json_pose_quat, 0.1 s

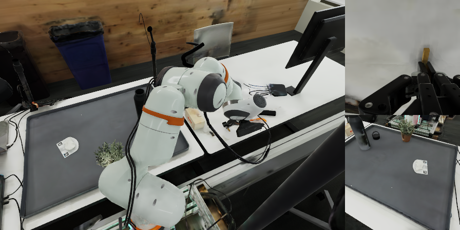R 286 -598 8, 34 -3 -94, 7 100 -1, 6. Camera -209 6 879, 61 -29 -74, -42 -91 1
{"arm": {"position": [0.286, -0.598, 0.008], "rotation": [0.175, 0.034, 0.984, -0.009], "gripper": 0.006}}

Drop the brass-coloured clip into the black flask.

{"arm": {"position": [0.299, -0.575, 0.065], "rotation": [0.172, 0.032, 0.985, -0.009], "gripper": 0.000}}
